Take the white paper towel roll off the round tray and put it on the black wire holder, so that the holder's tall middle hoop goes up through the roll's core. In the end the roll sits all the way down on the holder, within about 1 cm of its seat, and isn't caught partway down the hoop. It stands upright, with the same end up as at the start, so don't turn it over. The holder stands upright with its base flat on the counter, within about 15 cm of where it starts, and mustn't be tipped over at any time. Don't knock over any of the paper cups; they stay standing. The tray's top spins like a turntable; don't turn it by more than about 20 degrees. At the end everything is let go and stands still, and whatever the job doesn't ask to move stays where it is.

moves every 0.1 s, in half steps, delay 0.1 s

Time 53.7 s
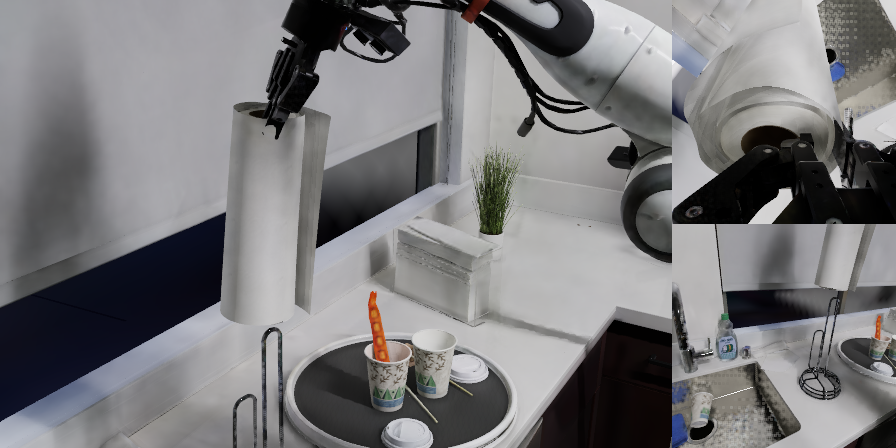C519 R478560505458591492527504404017e595569474

R497504501
hold
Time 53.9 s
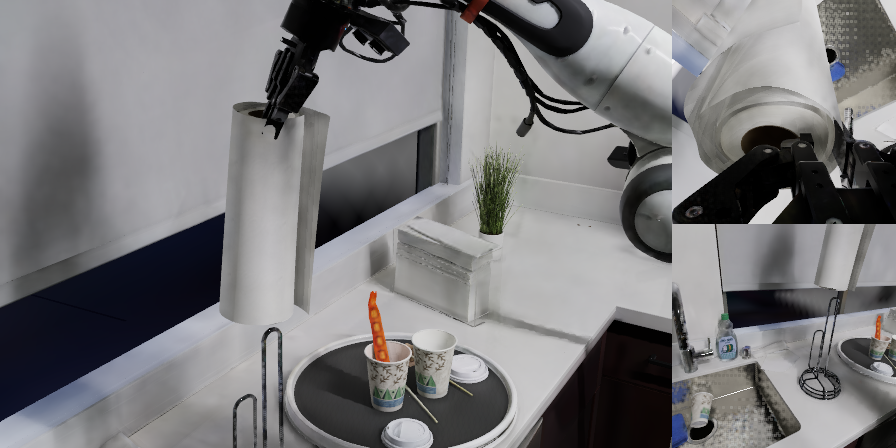C519 R478560505458591492527504404017e595569474

hold
R502500497
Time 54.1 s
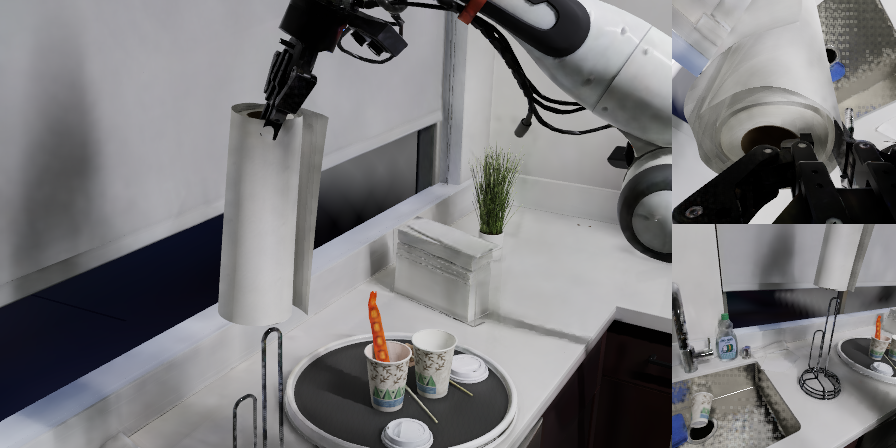C519 R478561506458591492527504404017e594569474

R503498495
R502498497
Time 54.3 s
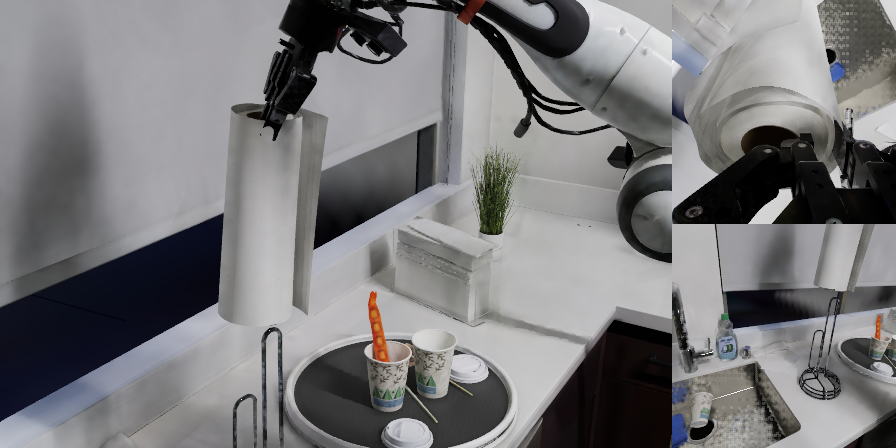C519 R478561506459591492527504404017e594569475

hold
hold
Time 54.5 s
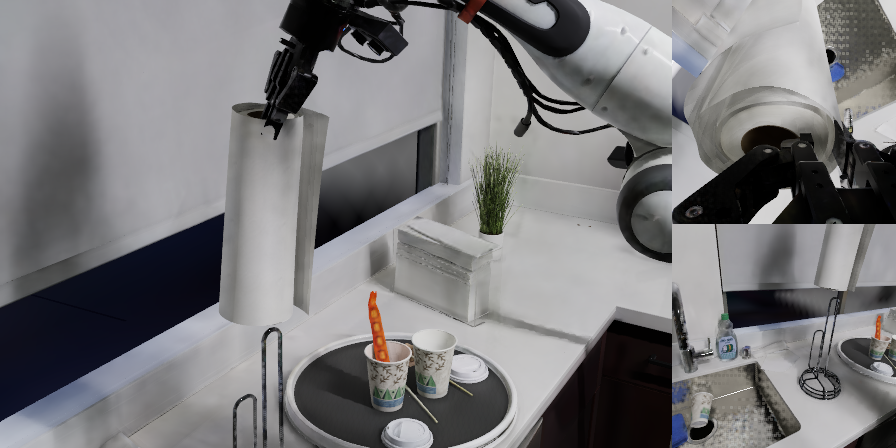C519 R478561505459591492527504404017e594569475

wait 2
R501508498501500498490
R503512499502500497490
R504514500
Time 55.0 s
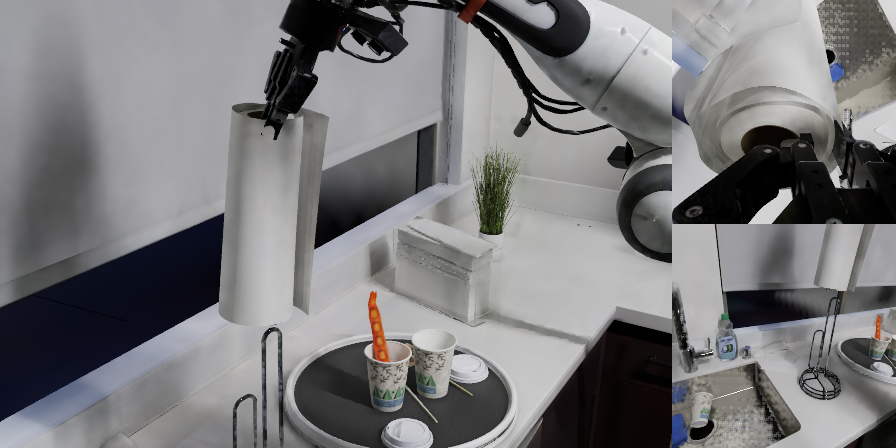C519 R478561505459591492528504404017e594569475

R503518502503502495490
R505522503504502493490
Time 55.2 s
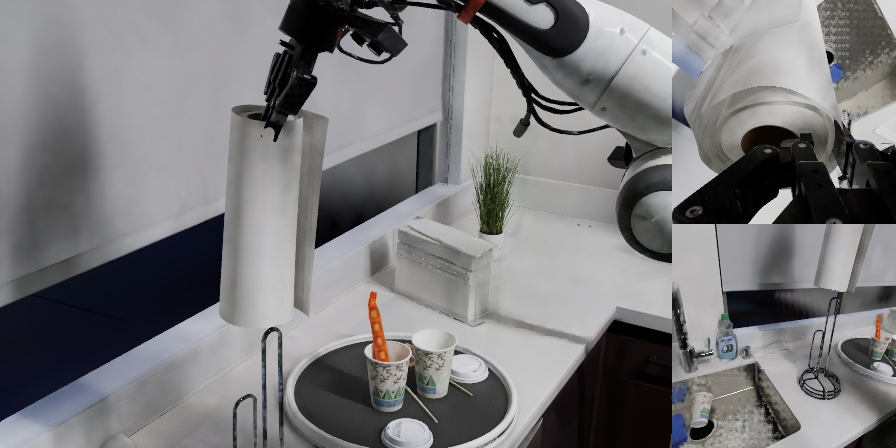C519 R478561505459591491528503404017e594570475

R505524503504502493490
R505526503503502495490
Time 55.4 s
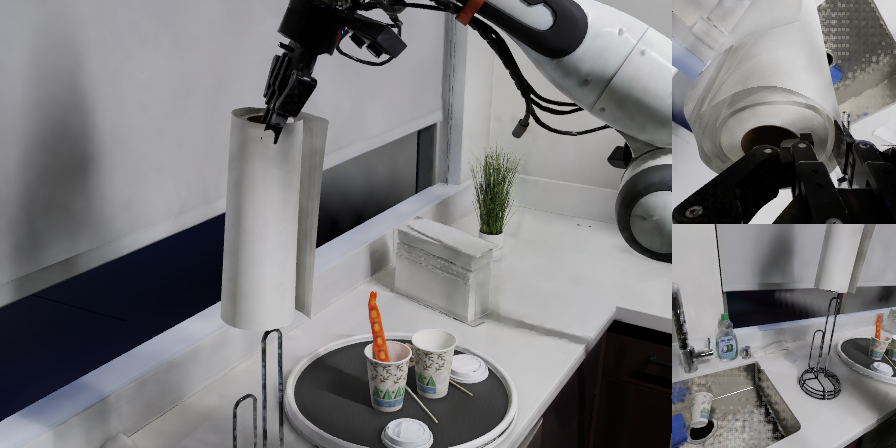C519 R478562505460591491528503404017e594570475

R505526503
R505524503
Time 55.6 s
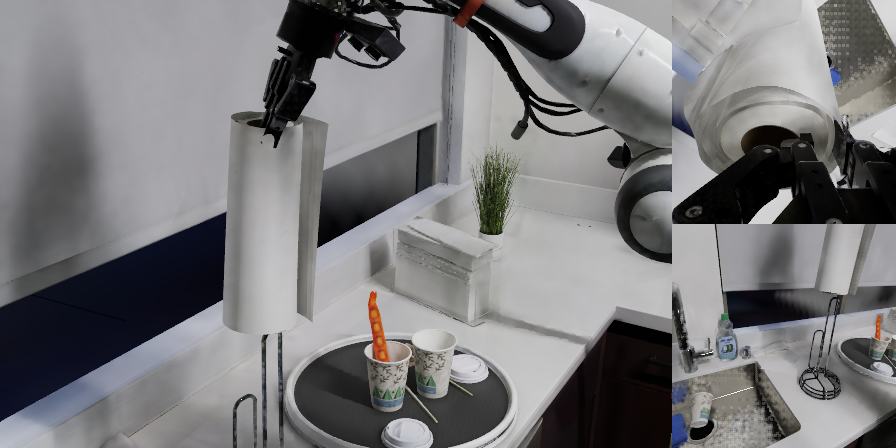C519 R478564505462592491528502404017e593570475

R505522503
R505522503
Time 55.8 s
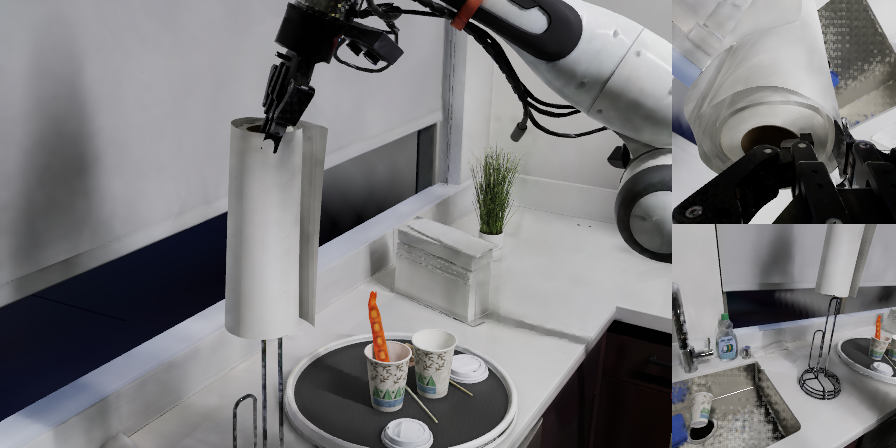C519 R478565505462592490528501404017e593570475

R507518504506502501490
R510520503506502501490
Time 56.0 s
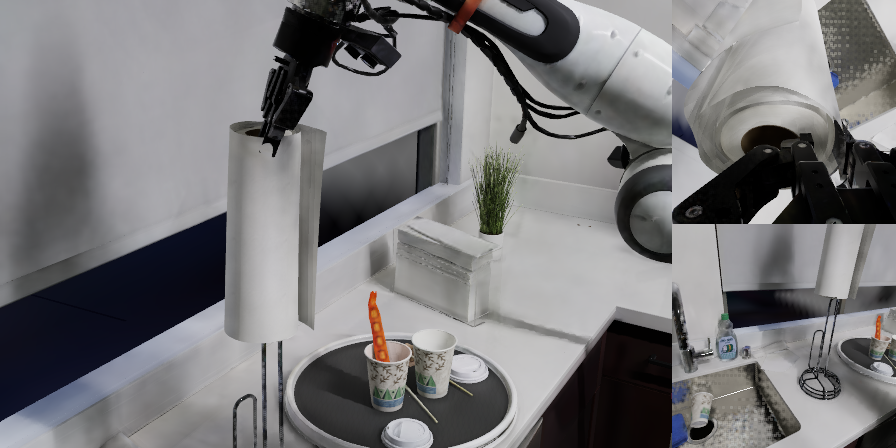C519 R477566505463592490528501404017e593570475

R513520501505502503490
R514518499505502503490
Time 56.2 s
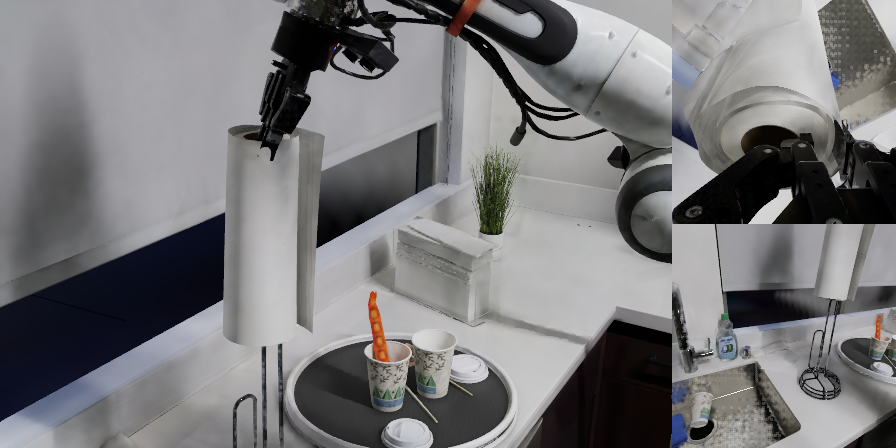C519 R476568505463592490528501404017e594569474

R516520500505502503490
R516520500506502501490
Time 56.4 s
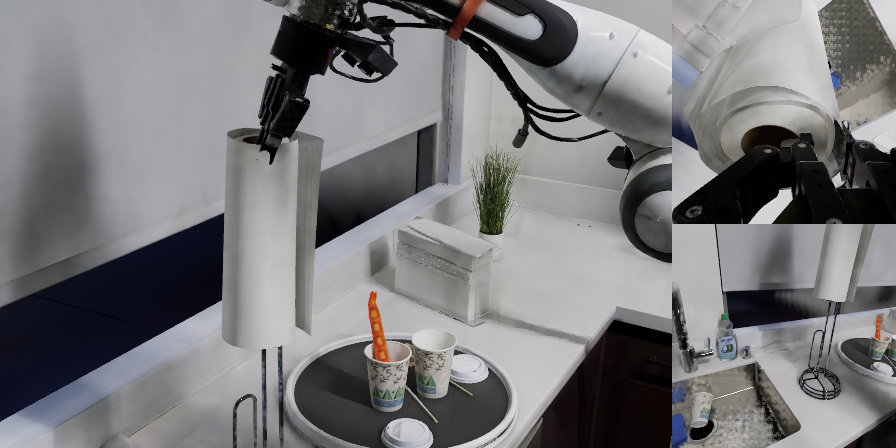C519 R476569505463592490528501404017e594569474

R516520500505502503490
R515516502
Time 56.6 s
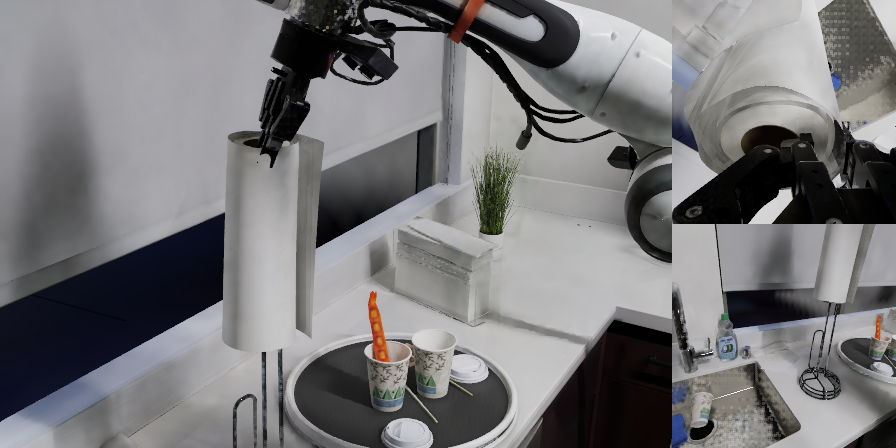C519 R476570505463592490528501404017e596569473

R515510502505502503490
R515506502
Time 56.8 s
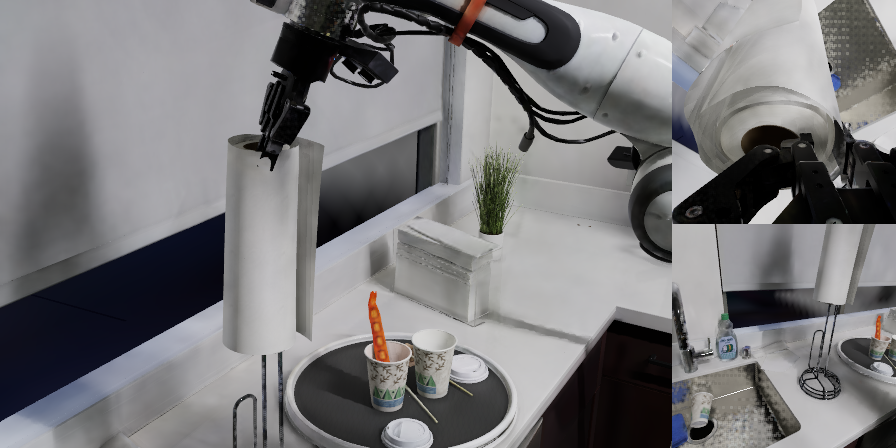C519 R476571505463592491528501404017e597569473

R515504502
R514506503
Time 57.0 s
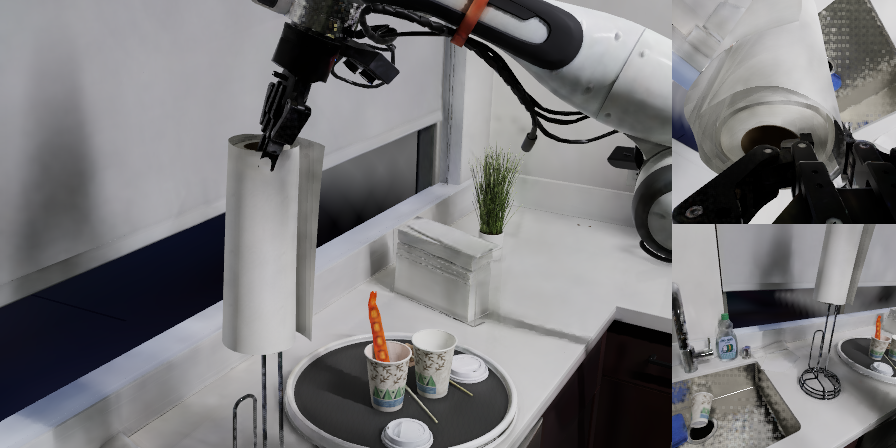C519 R477570505462592491528502404017e598568472

R514512503
R509518505
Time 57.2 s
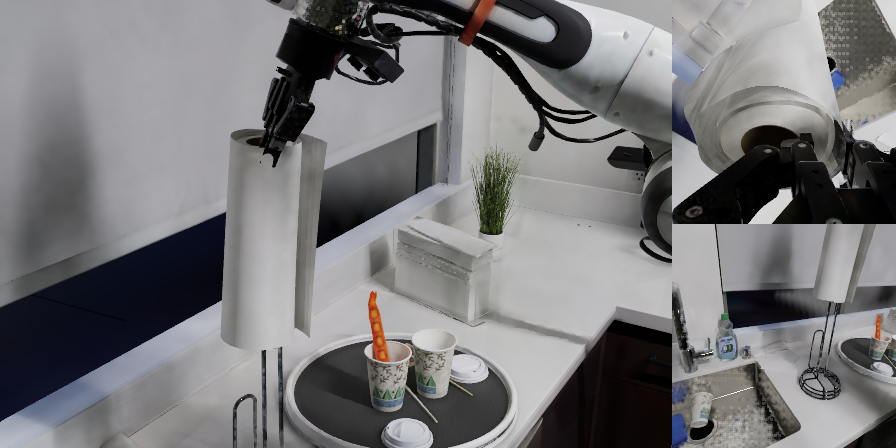C519 R478569504460592492527504404017e600568471

R503518506
R497514505
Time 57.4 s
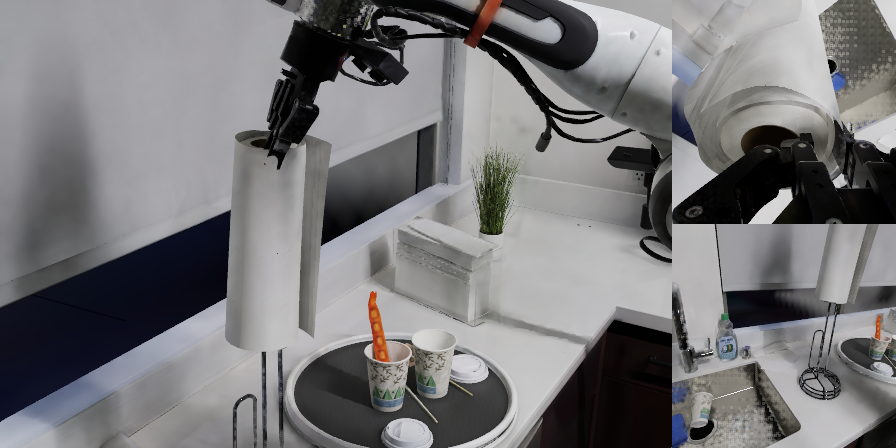C519 R479570505461592493527504404017e601567470

R495506504
R495498502
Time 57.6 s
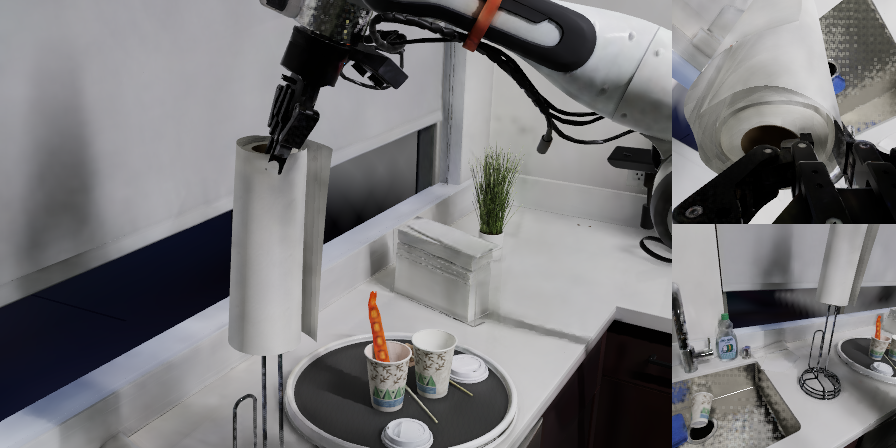C519 R479572505462592493527504404017e601567470

R496494500
R496494500
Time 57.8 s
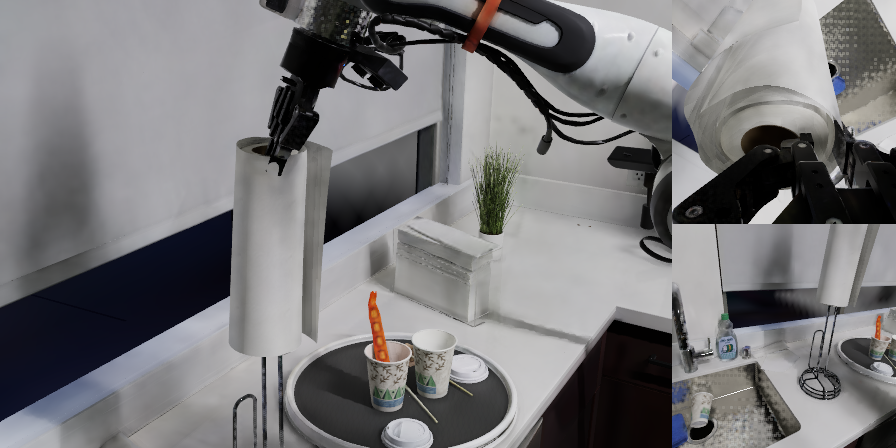C519 R479572505462592493527504404017e601567470

R496494500
R496494500
R496496500
R496498500
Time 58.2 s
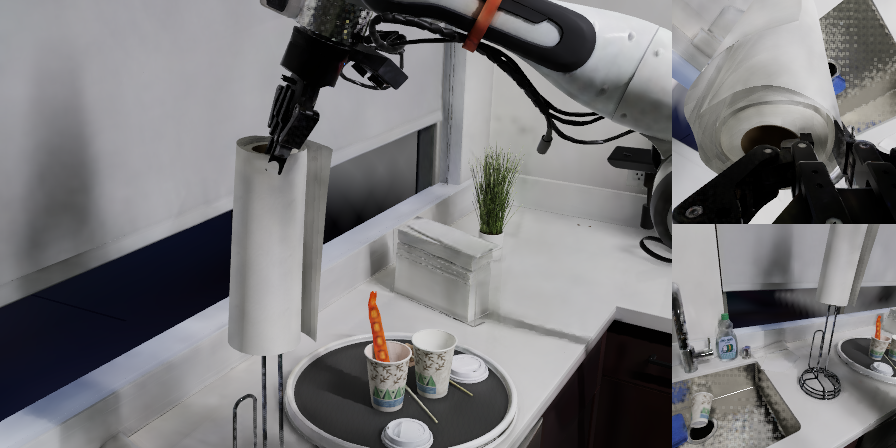C519 R479572505462592493527504404017e601567470

R496500500
R496502500
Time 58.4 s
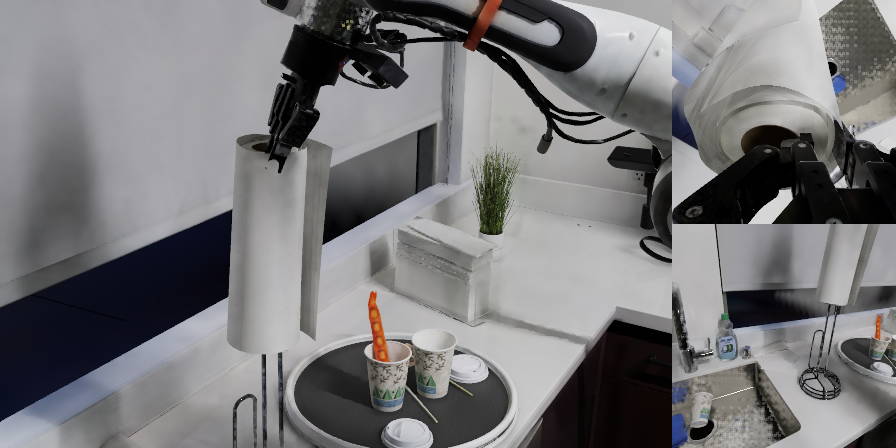C519 R479571505461592493527504404017e601567470

R496502500
R496502500
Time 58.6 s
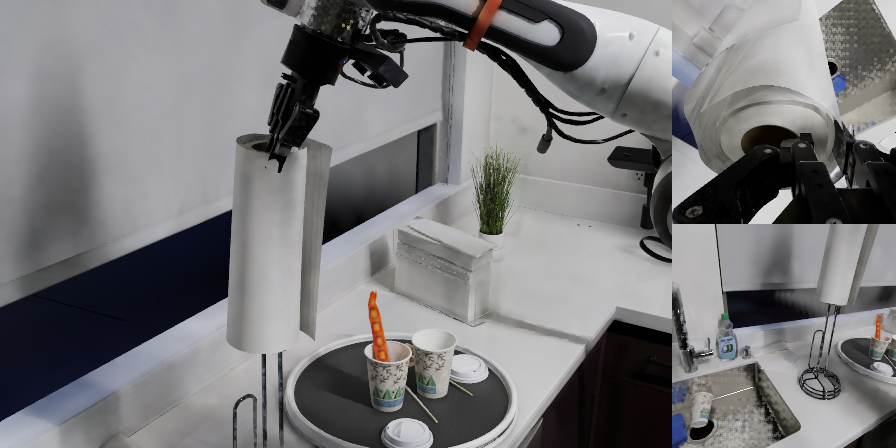C519 R479571505461592493527504404017e601567470

hold
hold
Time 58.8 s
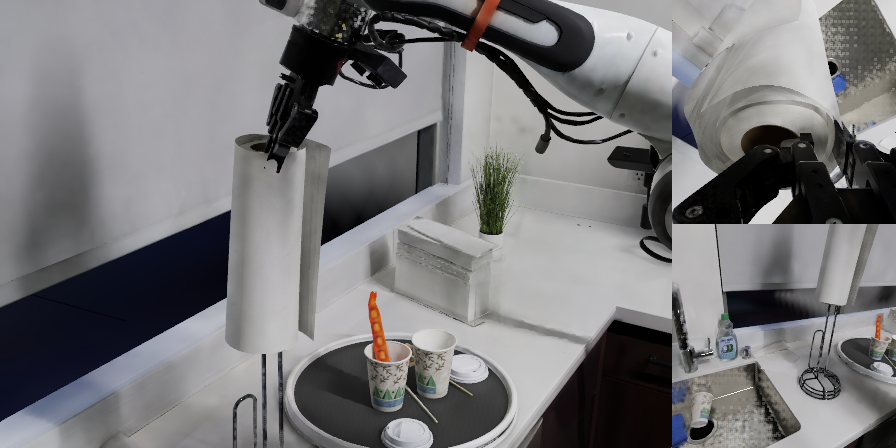C519 R478571506461592493527504404017e601567471

hold
R504500497
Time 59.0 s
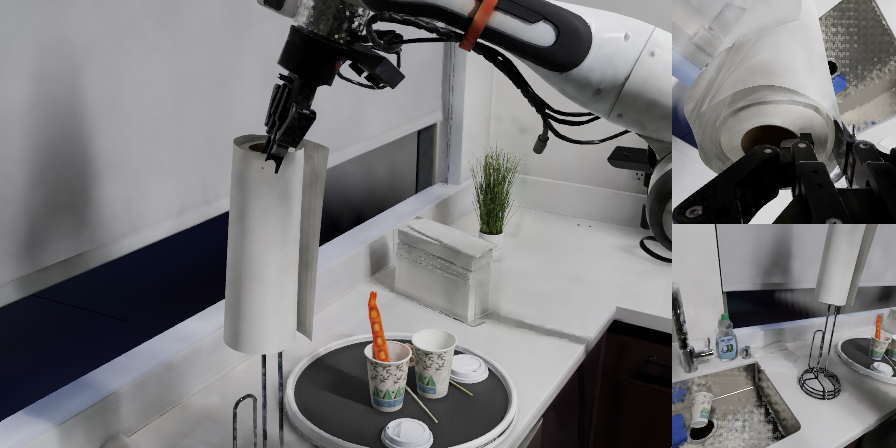C519 R478571506461592493527504404017e600567471

R504500497
hold
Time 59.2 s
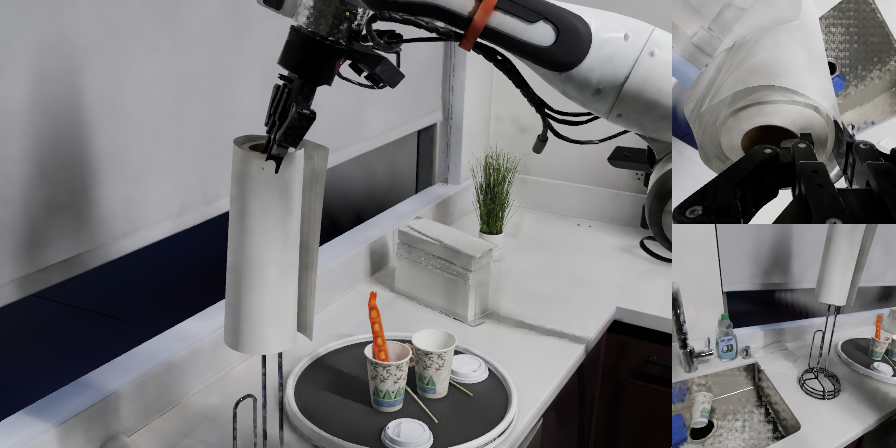C519 R478571505462592493527504404017e600568471

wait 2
R503516499501500498490
R503532499
R504564500500496496490
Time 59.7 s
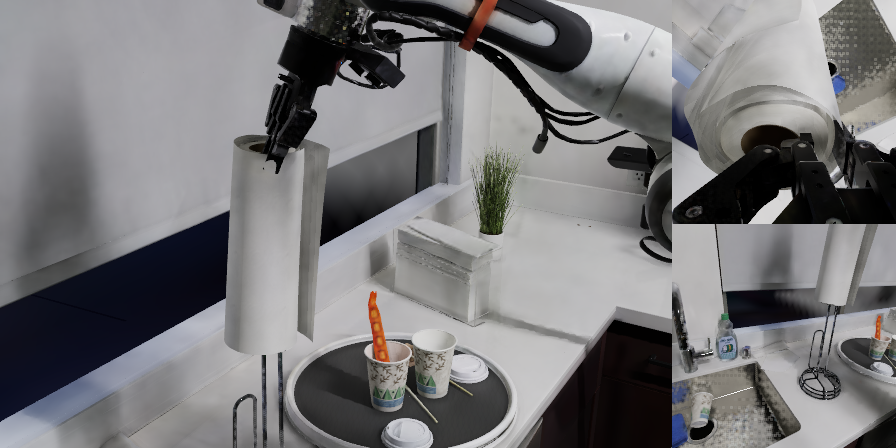C519 R478571505462592493527504404017e600568471

R504592500501492498490
R508616502502484501490
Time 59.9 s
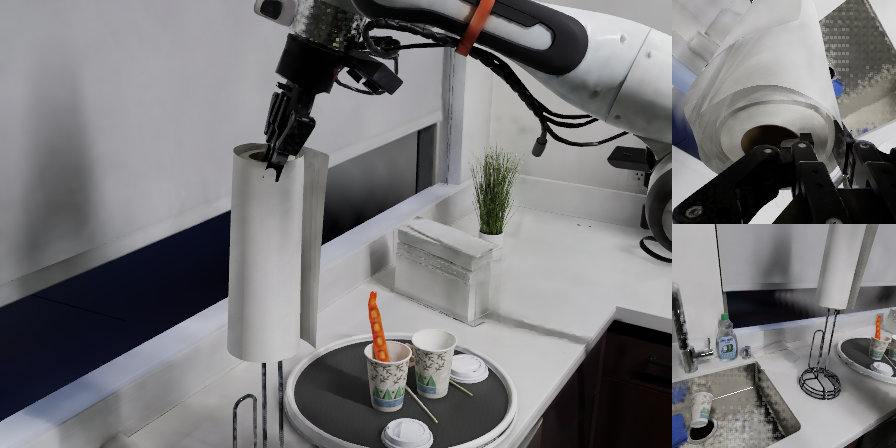C519 R478576505464593492528503404017e600567471

R517630498501480503490
R526636494500476504490
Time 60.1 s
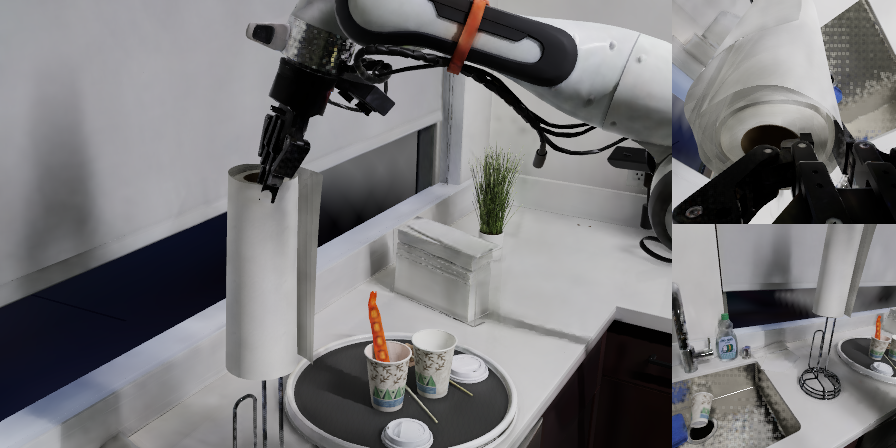C519 R476582506465593492531503405017e601567471

R531636490497474505490
R534634489496474507490
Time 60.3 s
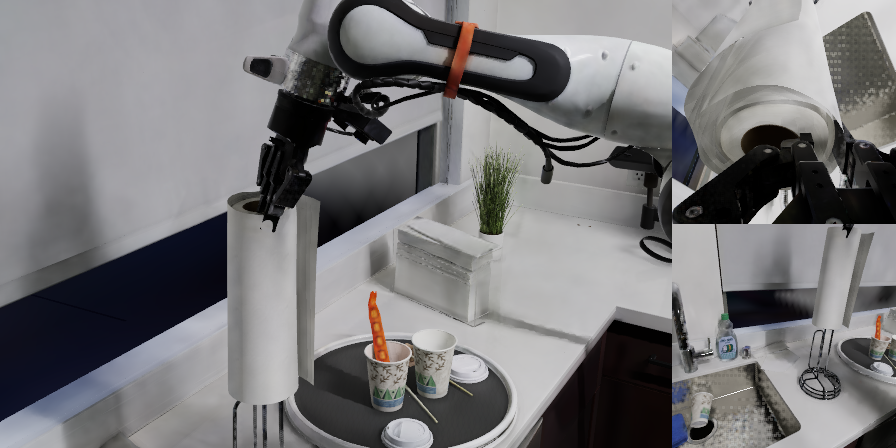C519 R476594507467594490539504408017e604567469

R534634489496474507490
R531634490496478507490
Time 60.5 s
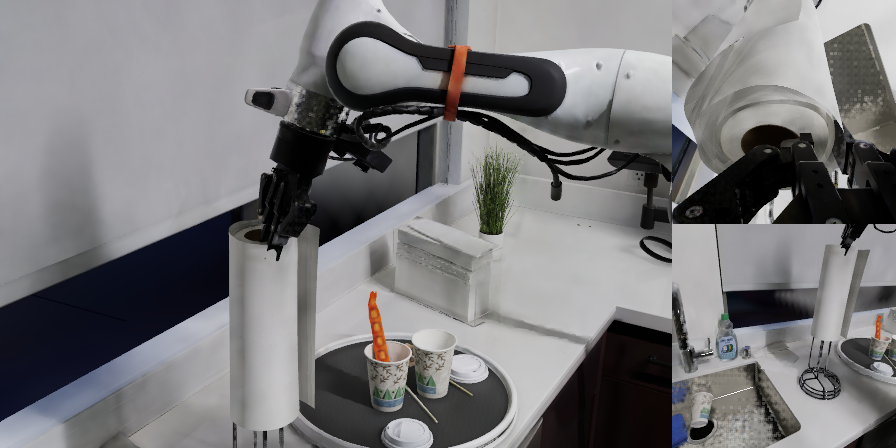C519 R477605507468594487546503411017e606566468

R528632490496480507490
R525624491498488508490
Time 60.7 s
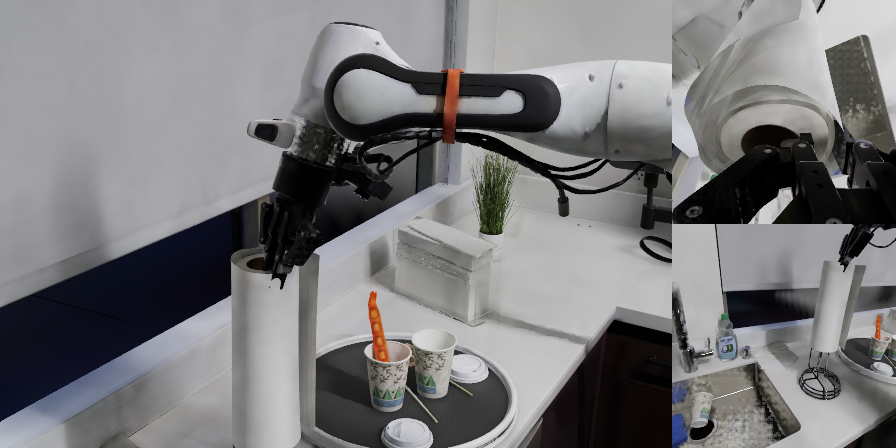C519 R478612507469594485550503413017e607566468

R524614490498494508490
R521594491498498508490
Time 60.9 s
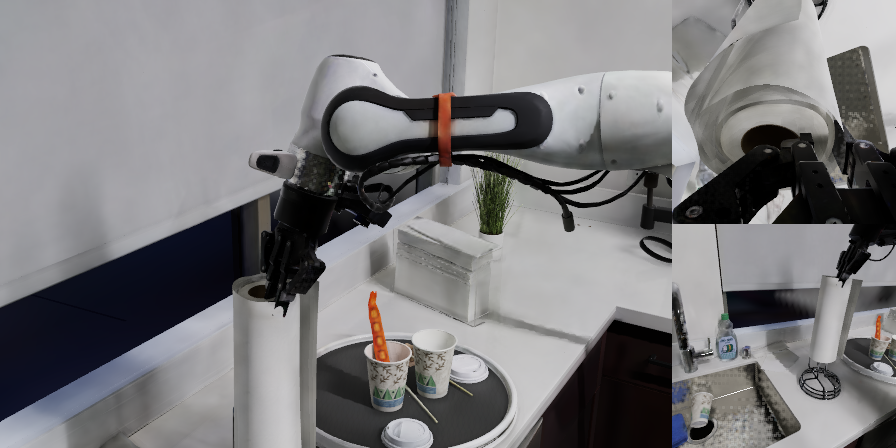C519 R478625507470594483555503416017e607566468

R519580490498500508490
R519560490497502510490
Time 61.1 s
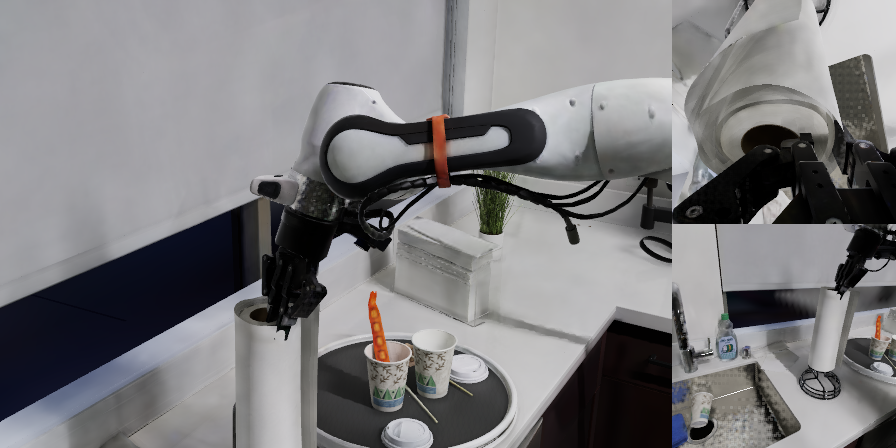C519 R479633507471594483556503417017e607566468

R518548492497502510490
R516534493497502510490
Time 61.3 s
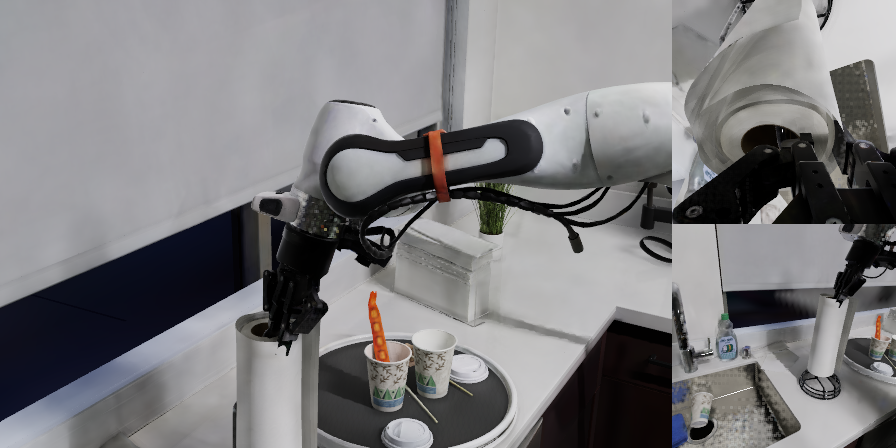C519 R479637507471594483556503417017e607566468

R516524493498504508490
R515514494498504508490
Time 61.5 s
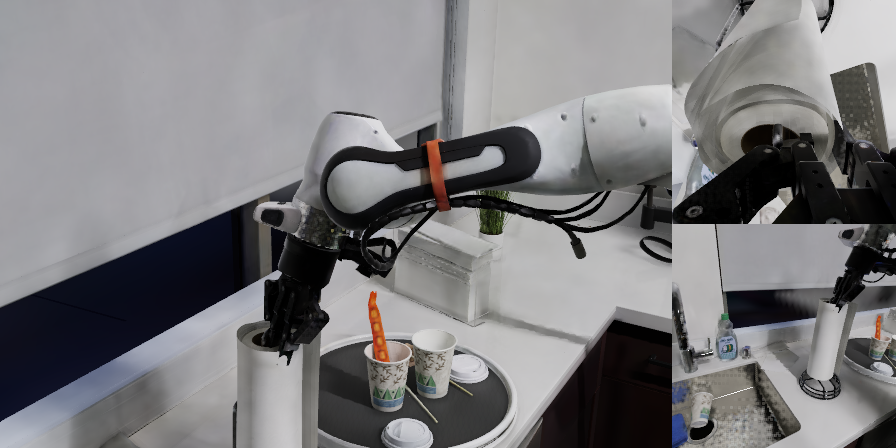C519 R479641507470594483556503417017e607566468

R515512494496504507490
R515508494496502507490
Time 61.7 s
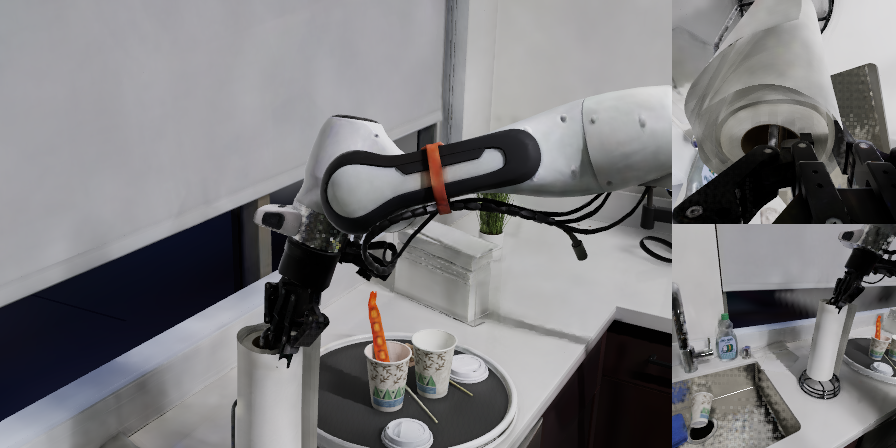C519 R479642507470594484556503417017e607566468

R515508494496502507490
R515506494496502507490
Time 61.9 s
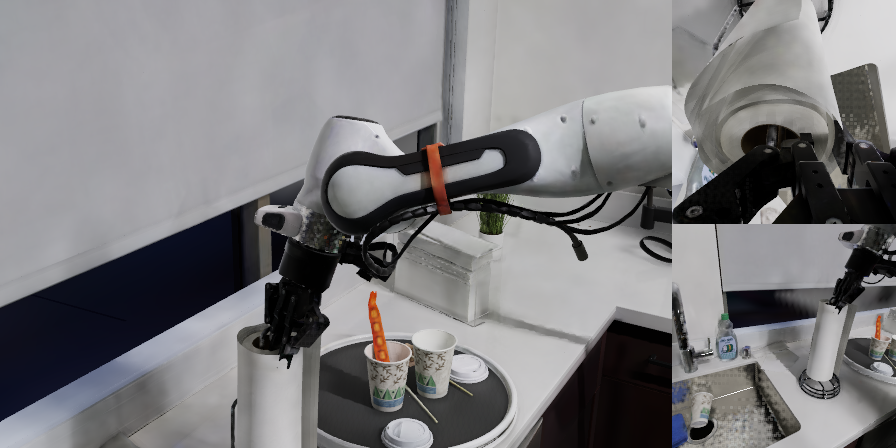C519 R479642507470594483556503417017e607566468

R515506494496504507490
R515506494496504507490
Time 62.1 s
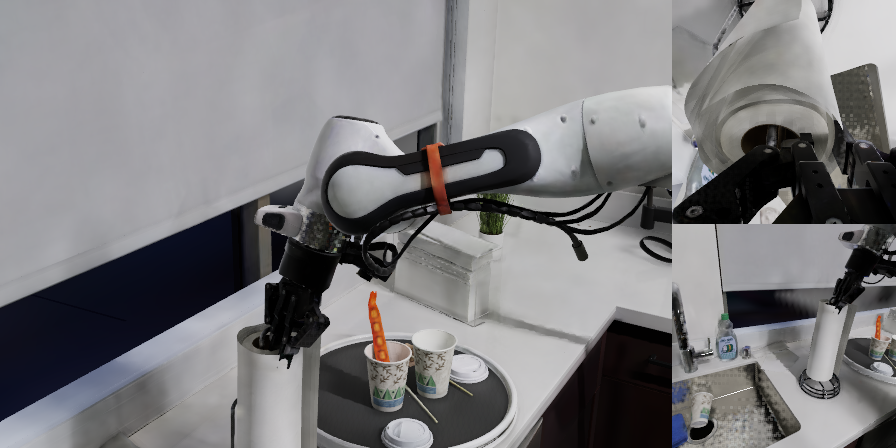C519 R479642507470594483556503417017e607566468

R515506494496504507490
R515506494
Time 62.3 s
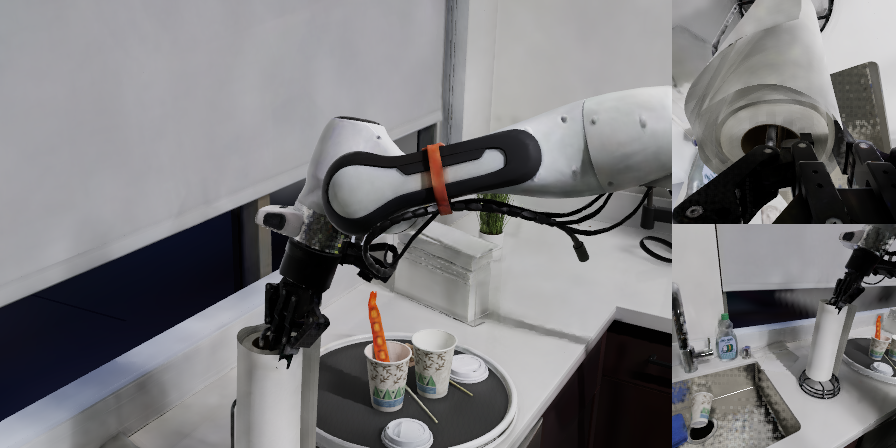C519 R479642507468593483555504417017e608566467

R515504494
R510502494
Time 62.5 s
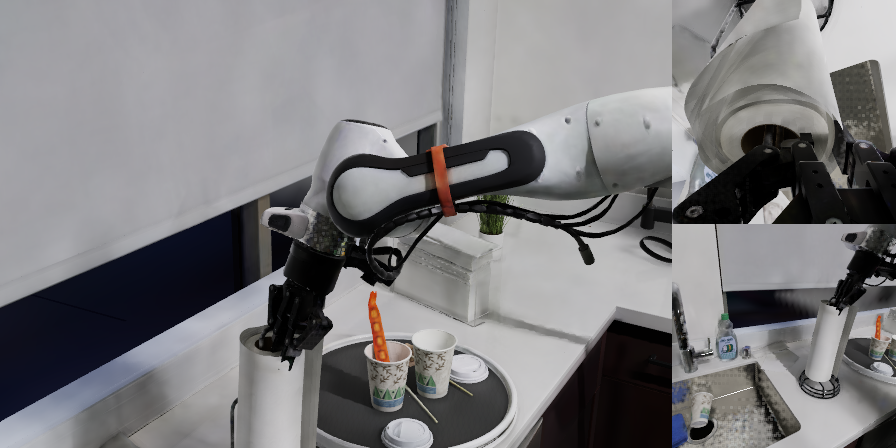C519 R480643507467593483554504416017e609566467

R506500494
R502500497
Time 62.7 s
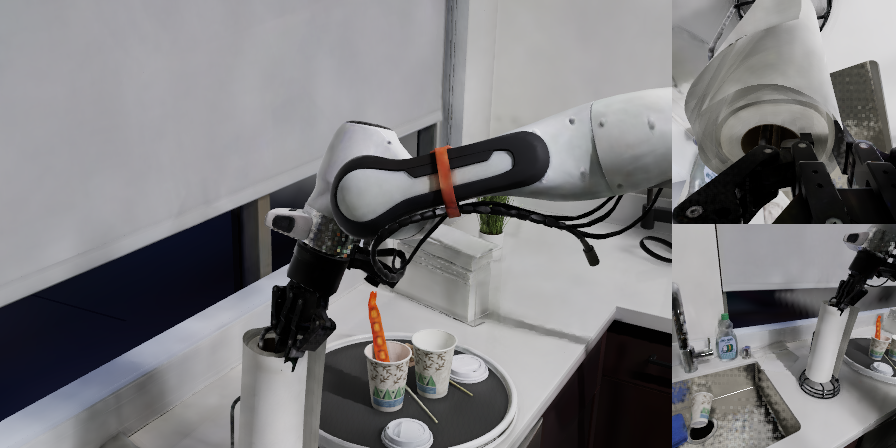C519 R481643506466593483554504416017e610566466

R499498497
hold
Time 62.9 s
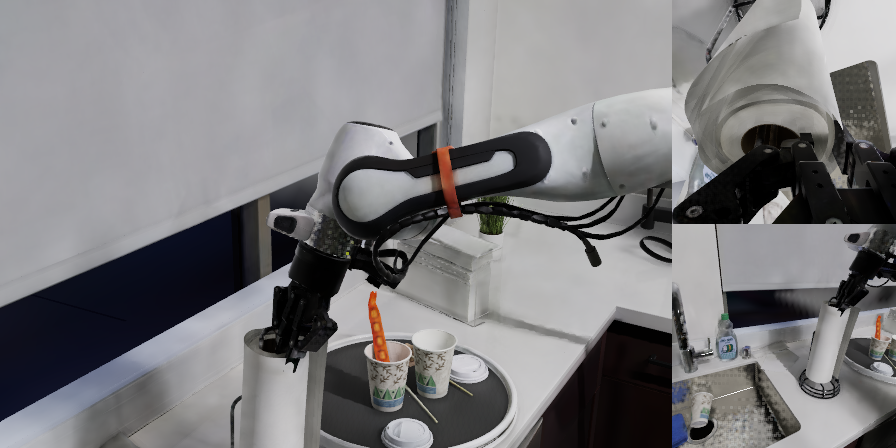C519 R481643506466593483554504416017e610566466

hold
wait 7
R500498496500500500514
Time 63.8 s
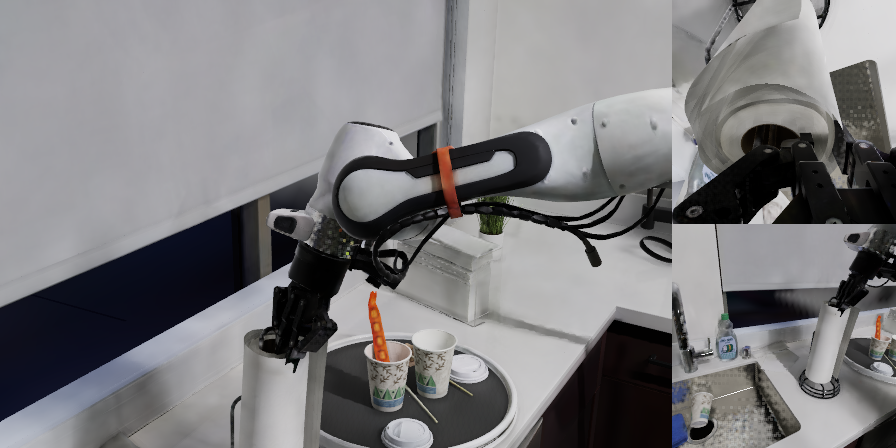C519 R481643506466593482554504416017e610566466

R502498492500500500512
R504496493501500498512
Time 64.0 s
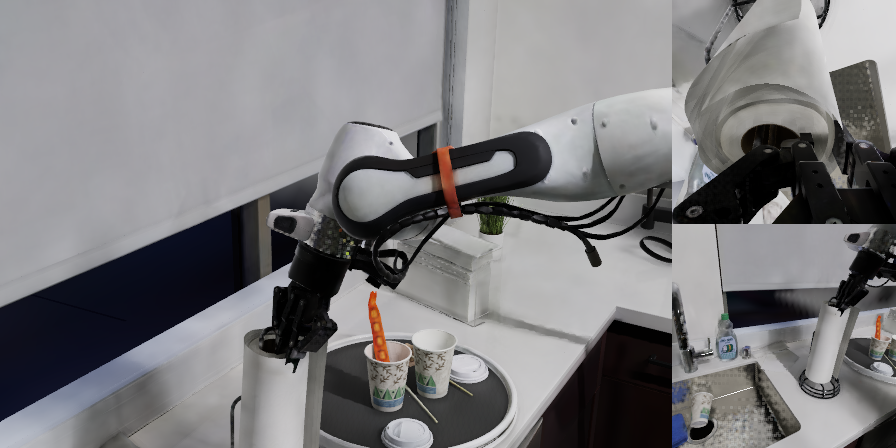C519 R481643506466592482554504416020e611566466

R503494495501500498505
R504476497
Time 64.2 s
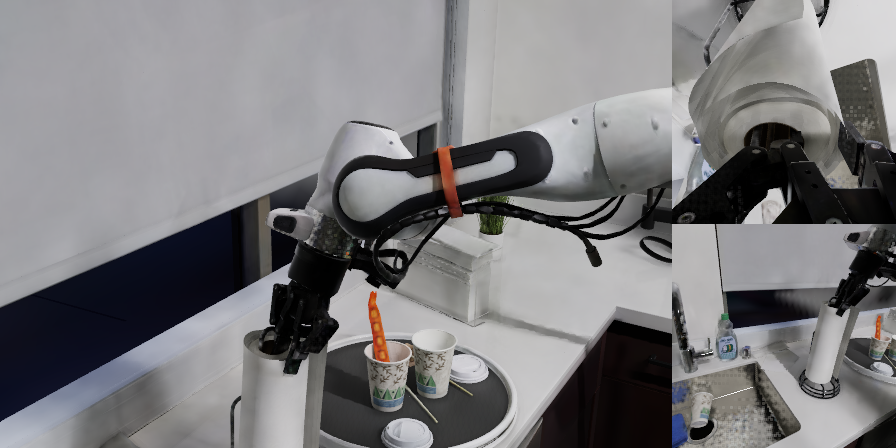C519 R481643505466592482555504416029e611566466

R505460498
R505432498
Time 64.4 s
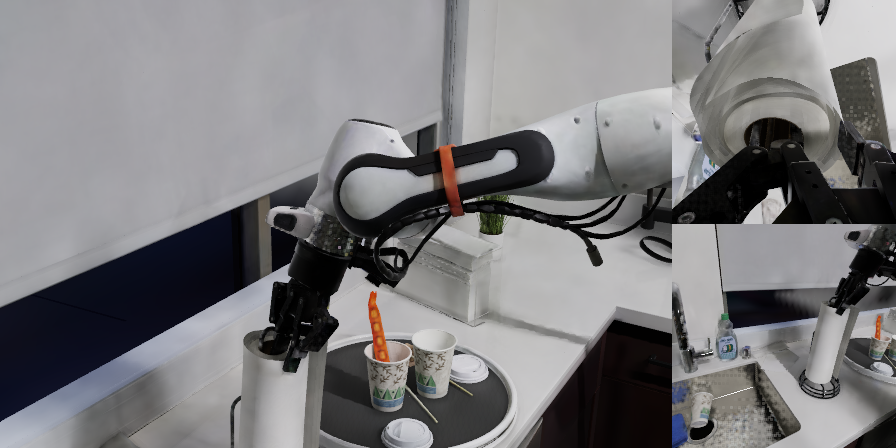C519 R481641505466592482555505416029e611566466

R507410499
R514394503
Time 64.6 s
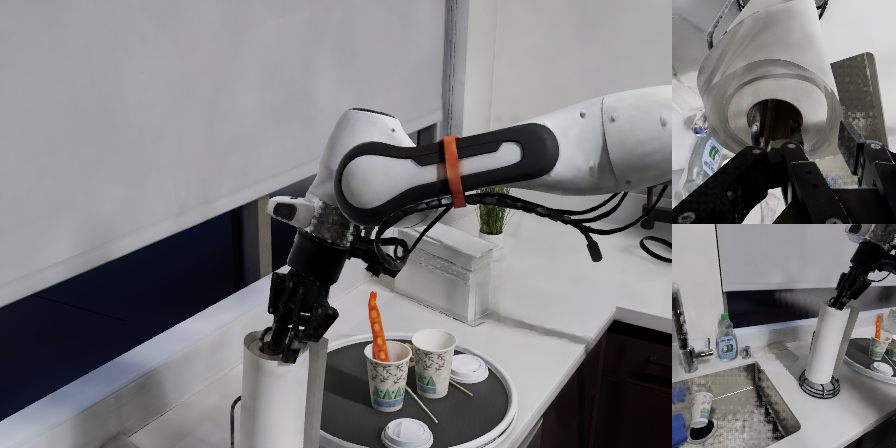C519 R481636504465592482556505417029e612566465

R522388510501504494500
R532398520501504494540
